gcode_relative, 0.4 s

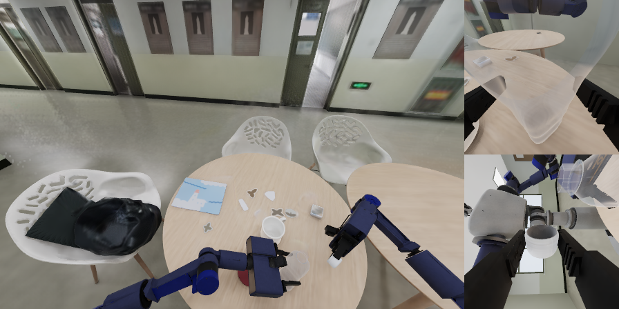R 295 -279 243, -63 78 -1, 0 -1 -100, 32. L 308 -195 116, 0 -94 -33, -100 0 0, 73. Base. Camera 127 -1 725, 79 0 -61, 0 -100 0

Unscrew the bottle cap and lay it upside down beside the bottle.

T1 G91 G1 X-2.0 Y-3.3 Z-24.1 A5.1 B-8.4 C-3.7 S0.0
T2 G91 G1 X0.3 Y-0.5 Z0.2 A-0.2 B0.0 C0.1 S36.7
